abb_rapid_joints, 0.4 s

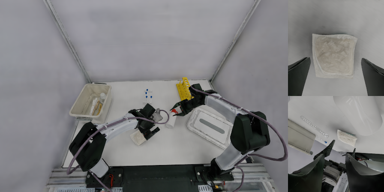R joints 11 99 74 -47 -31 74, 330 -118 131, 14 56 -81, -81 -40 -42, 33. L joints -44 94 62 -36 5 12, 237 69 58, 20 -31 -93, -84 -54 0, 87. Camera -76 73 802, 63 0 -77, -2 -100 -2
T_ROB_R: MoveAbsJ [11.5,99.4,73.9,-47.2,-31.3,74.2], vmax, fine, tool0;
T_ROB_R: g_MoveTo 33.3;
T_ROB_L: MoveAbsJ [-44.0,94.3,62.0,-36.5,5.1,12.3], vmax, fine, tool0;
T_ROB_L: g_MoveTo 87.3;

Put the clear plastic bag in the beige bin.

T_ROB_R: g_MoveTo 33.8;
T_ROB_L: MoveAbsJ [-43.5,95.9,59.8,-32.4,4.8,12.2], vmax, fine, tool0;
T_ROB_L: g_MoveTo 87.7;
